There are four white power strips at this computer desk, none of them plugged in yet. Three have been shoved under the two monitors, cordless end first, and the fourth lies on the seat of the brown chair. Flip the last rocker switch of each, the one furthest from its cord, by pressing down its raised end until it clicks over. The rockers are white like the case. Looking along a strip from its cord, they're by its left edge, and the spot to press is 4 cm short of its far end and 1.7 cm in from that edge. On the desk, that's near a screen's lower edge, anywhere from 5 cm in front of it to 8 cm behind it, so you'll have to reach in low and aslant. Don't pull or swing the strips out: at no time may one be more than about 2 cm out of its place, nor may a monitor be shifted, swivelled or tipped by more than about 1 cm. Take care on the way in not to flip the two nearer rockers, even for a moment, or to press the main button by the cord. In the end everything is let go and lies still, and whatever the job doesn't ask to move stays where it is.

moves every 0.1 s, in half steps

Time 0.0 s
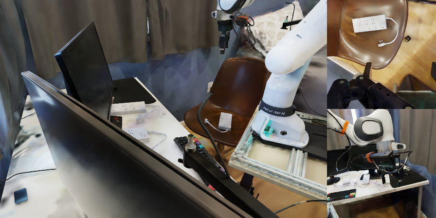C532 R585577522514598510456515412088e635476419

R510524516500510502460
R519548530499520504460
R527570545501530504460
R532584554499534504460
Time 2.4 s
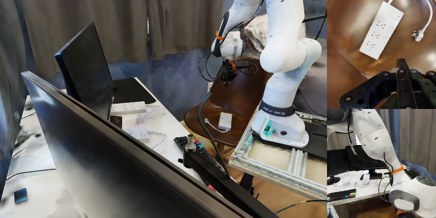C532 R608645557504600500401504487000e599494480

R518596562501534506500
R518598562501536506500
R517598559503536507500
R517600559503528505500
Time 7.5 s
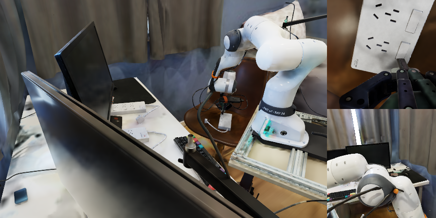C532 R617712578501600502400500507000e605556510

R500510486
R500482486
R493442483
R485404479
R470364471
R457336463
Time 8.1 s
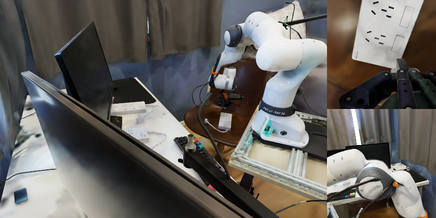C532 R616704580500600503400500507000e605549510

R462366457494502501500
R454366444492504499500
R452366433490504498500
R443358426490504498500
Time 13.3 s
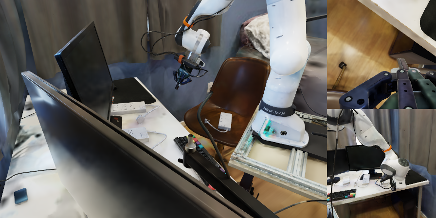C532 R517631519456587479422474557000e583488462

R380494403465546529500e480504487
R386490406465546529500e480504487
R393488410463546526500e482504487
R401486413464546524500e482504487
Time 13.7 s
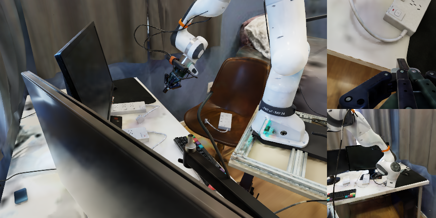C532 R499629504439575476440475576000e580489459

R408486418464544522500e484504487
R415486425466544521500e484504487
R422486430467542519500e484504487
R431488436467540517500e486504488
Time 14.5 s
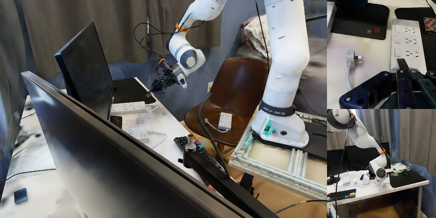C532 R477624484419556482473493596000e575490455

R476498472481524507500e493502495
R483500479485520506500e494502497
R492502487487516504500e496502499
R499504494492512501500e498502500
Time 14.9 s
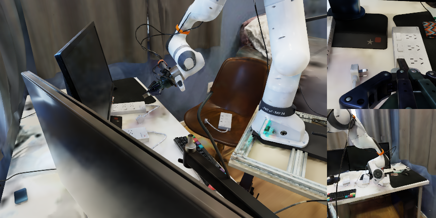C532 R474623481416552484481498598000e575490454

R502506498494508499500
R504506499494508499500
R504506499496506499500
R504506499496506499500
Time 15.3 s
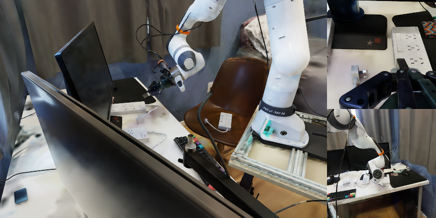C532 R474623481416552485482499598000e575490454

R504506499496506499500
R502506498
R502504500
hold
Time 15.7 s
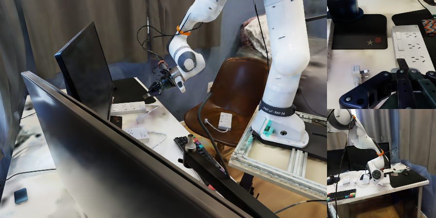C532 R474624480416552486484501599000e574490454

hold
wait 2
R473510504
R445522503
R422530503
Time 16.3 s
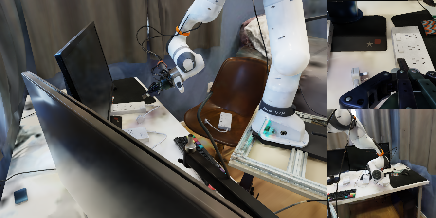C532 R471624480415551486484501599000e573491455

R406540507
R397548507
R399550508
R396552503503500494500
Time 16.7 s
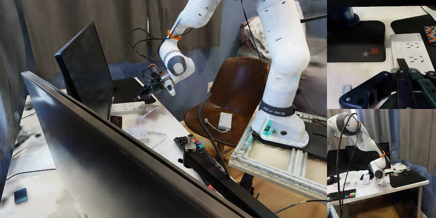C532 R459628480414550485484502599000e566498457

R394550503503500494500
R396548503503500494500
R394548501505500495500
R392548501505500495500
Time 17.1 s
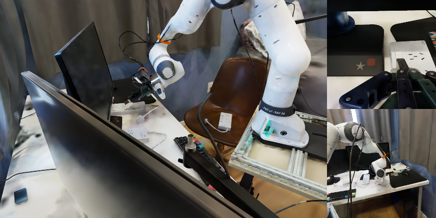C532 R446633480415550485484502599000e558506457

R415540500505500495500
R425536500505500495500
R433534501505500497500
R441528502
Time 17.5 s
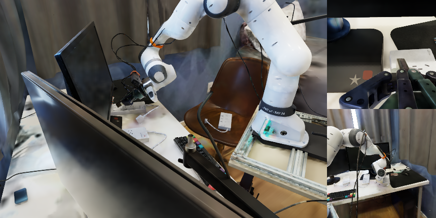C532 R437636479415550485484502599000e553513457

R449524502
R461528502505500495500
R470530499505500495500
R480534501505500495500
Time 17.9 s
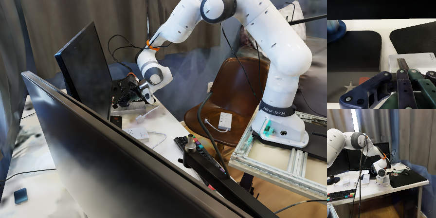C532 R433639479415550485484502599000e551517457

R486540500505500495500
R489540502505500495500
R493540503
R493538503505500497500
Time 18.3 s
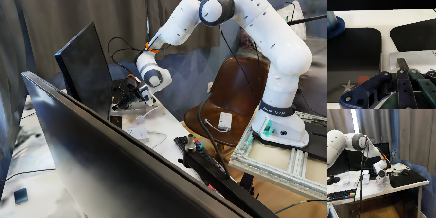C532 R432641479415550485484502599000e550519457

R498538502505500497500
R498538502505498495500
R500538500507498495500
R500512500507498495500
R502484500507498495500
R526476504507498495500
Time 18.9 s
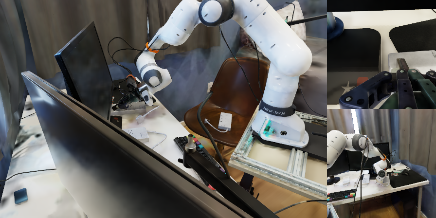C532 R432641479414550486485502599000e550519458

R552470506507498495500
R578462505505498495500
R600456506505496497500
R599454504506496499500
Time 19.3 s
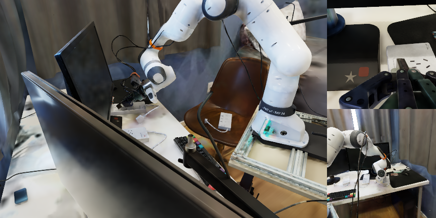C532 R439639481415552487486503599000e553514458

R602448496506494501500
R599448488506494501500
R592450483504494501500
R569456485504496503500
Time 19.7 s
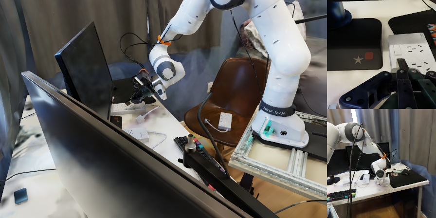C532 R451634481416553487486503599000e559505458

R559458483506496503500
R551462484506496503500
R547466485506496503500
R542468489506496503500
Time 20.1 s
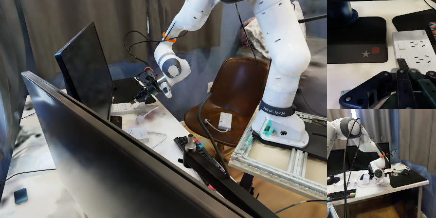C532 R457631478416553486485503599000e563500456

R538468492506496503500
R534470493503498505500
R529472495503498505500
R527474494505498505500
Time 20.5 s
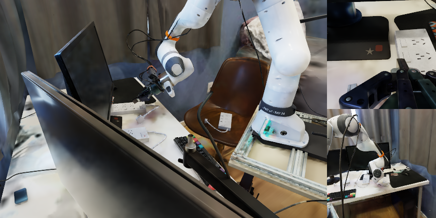C532 R461629477416553486485503599000e566497455

R527474496506498503500
R523476498506498503500
R516478499506498503500
R512480500505498505500
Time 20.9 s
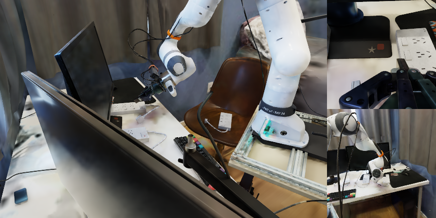C532 R463628477416553486485503599000e567496455

R510484502505498505500
R510484502506498503500
R508486503504498503500
R508486503
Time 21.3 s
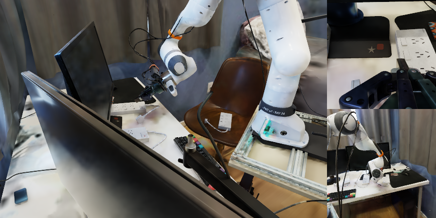C532 R464627477416552486485501599000e568495455

R504488501
R503494496
R501498494
R499502494
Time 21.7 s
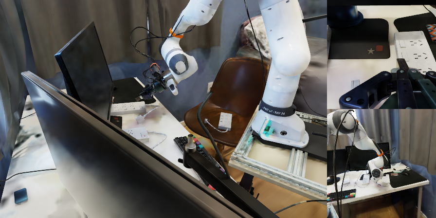C532 R464626477415552487485501599000e569494454

R499504496
R498504498
R498504500
R498504502
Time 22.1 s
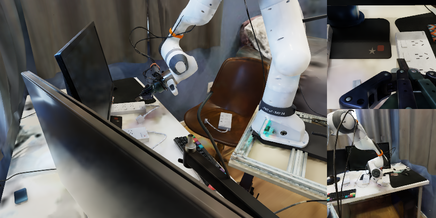C532 R464626477416552486484500599000e569494453

R498504502
R498504502
R498504502
R498504502
R502498452500490500500e499494482
R517488347500468500500e510474441
R541476247500450500500e524456405
R544474280500456498500e528456415
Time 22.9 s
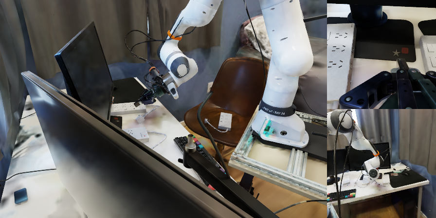C532 R465626457418552475471501596000e568492448

R553466310502462498500e541454426
R542466404502478500500e537466459
R532474467502490502500
R522482502
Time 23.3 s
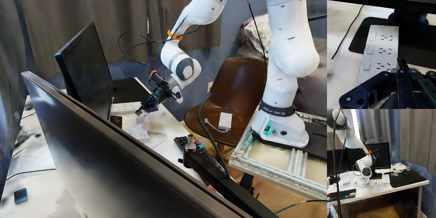C532 R470623438422553465459501591000e571488439

R514488510
R511492506
R508492499
R507492497
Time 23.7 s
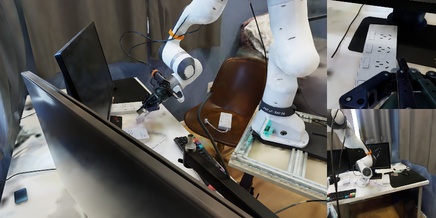C532 R471623439422552465459501591000e572488439

R504492499
R502494500
hold
hold
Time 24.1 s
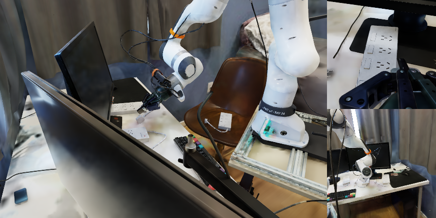C532 R471622439422552465459500591000e573487439

hold
hold
hold
hold
hold
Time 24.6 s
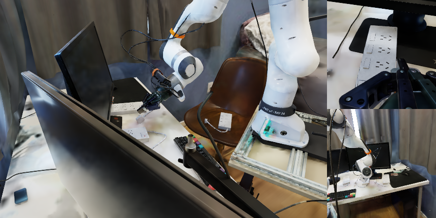C532 R471622439422552465459500591000e573487439

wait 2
R482512475
R463520453
R453526444
R437536437
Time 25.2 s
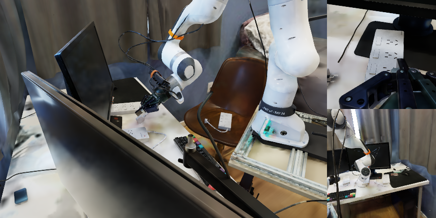C532 R469622433422550463457501590000e572488438

R427546437
R428548444503504496500
R422552445505504495500
R418554446505506495500
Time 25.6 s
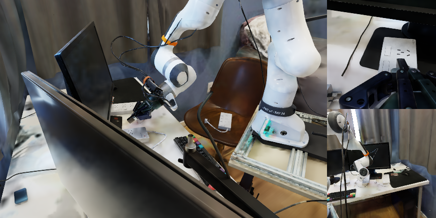C532 R461625424422549462457501590000e565492436

R421552451505506493500
R417554450505506493500
R413554451505506493500
R427548464505506495500
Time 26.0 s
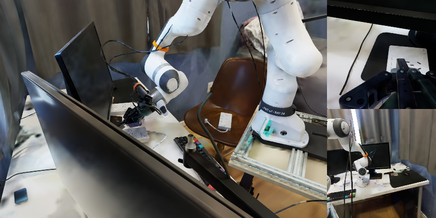C532 R451629416422549462457501590000e559498433

R434546471505506495500
R439544476505506495500
R446540483505506495500
R452536484505506495500
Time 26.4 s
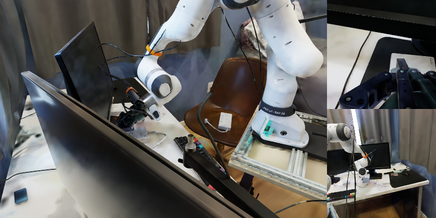C532 R444632413421549462457501590000e554503432

R463538488505504493500
R471540491505504493500
R481546493503506492500
R487552496503506494500
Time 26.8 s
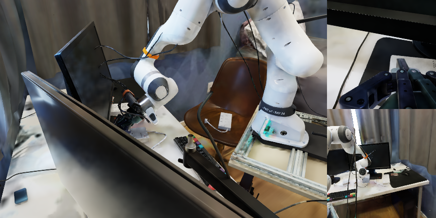C532 R441635412422549462457501590000e552506431

R492552497503506494500
R492552497503504494500
R490542496503504496500
R490538496503504496500
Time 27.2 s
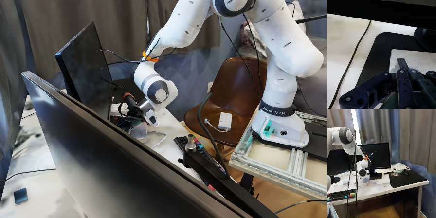C532 R441638412422550463457501591000e551508431

R492536497503504496500
R492536497503504496500
R494510497503504496500
R494482497503504496500
R517474507503504496500
R542468517503504496500
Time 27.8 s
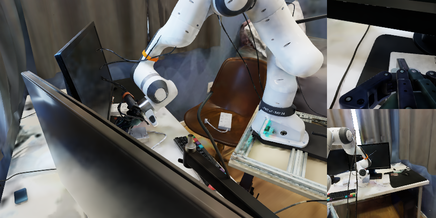C532 R441636412421549463458501591000e552507431

R570466530503504494500
R591464539503504494500
R585466538
R587460537
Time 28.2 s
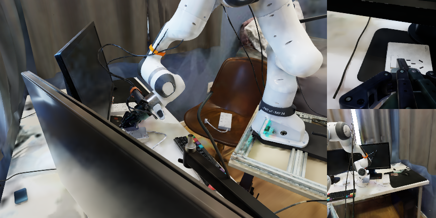C532 R450633417422552465459501591000e557501433

R584458530
R581460527
R560466518
R552468517
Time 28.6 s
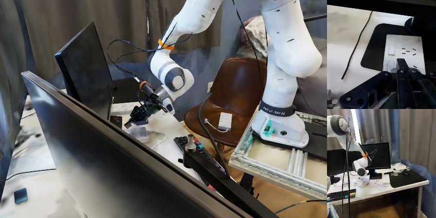C532 R460629421422552465459501591000e563494434

R544472513
R540474513
R535478512
R531478511
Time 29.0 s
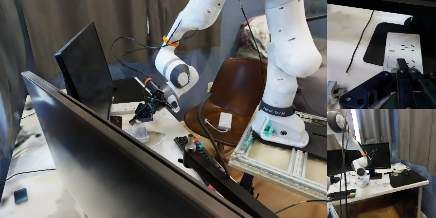C532 R465626422422552465459500591000e567491435

R527480510
R525482510
R523482510
R522484512
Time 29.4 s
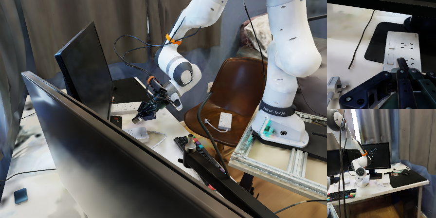C532 R467624423422552465459500591000e570489435

R517486509
R511488508
R507490505
R506492503
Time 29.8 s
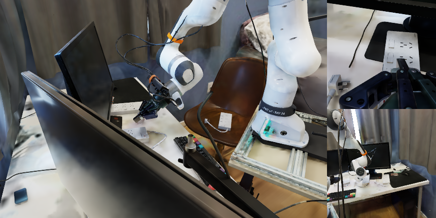C532 R469623424422552465459500591000e571488435

R504494503
R504494503
R504494503
R502496500
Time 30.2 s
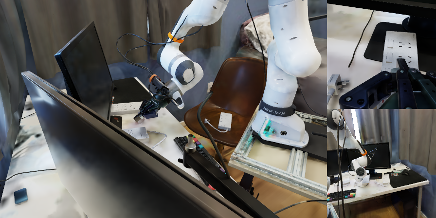C532 R469623425422552465459500591000e572488435

hold
R501500494
R501500494
R501502496
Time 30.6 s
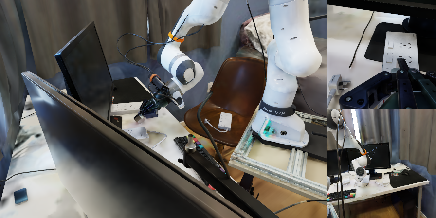C532 R469623424422552465459500591000e572487435

hold
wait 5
R496502485502496500500e497502495
R489504445506488501500e489506478
R480508387510476504500e481512454
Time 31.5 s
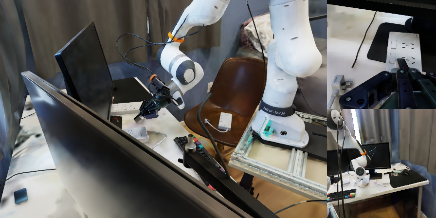C532 R469622421423552463457500590000e572487433

R474512325515464507500e474520427
R473516281521456509500e467528405
R479524259525452510500e467534391
R489532269525456510500e469538390
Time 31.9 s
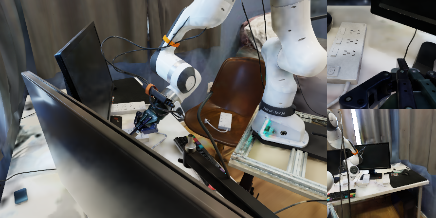C532 R469621388431551448437493577000e571489422

R495534307525464510500e476538399
R493534369521476508500e480534424
R484530439517490505500e481528454
R476526488513498504500
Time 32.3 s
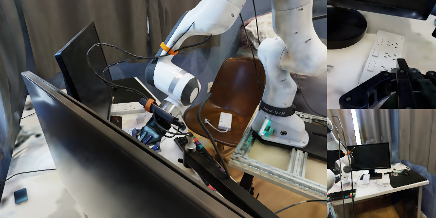C532 R472623365438552441426487566000e570491411

R471522516510504504500
R474520520510506504500
R480520513508504503500
R483518505508504501500
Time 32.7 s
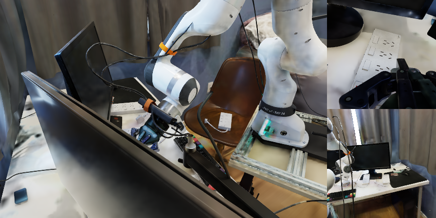C532 R470623367437552442427484566000e569492410

R485518504506504501500
R490514500
R494508497
R499504496
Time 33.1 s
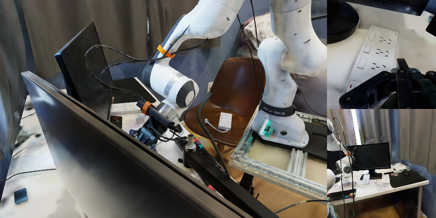C532 R468626367436553445428482567000e568493409

R503498496
R502496498
R502496500
R502496502
R502496502
R502496502
R502496502
R502496502
R502496502
R502496502
R502496500
R502496500
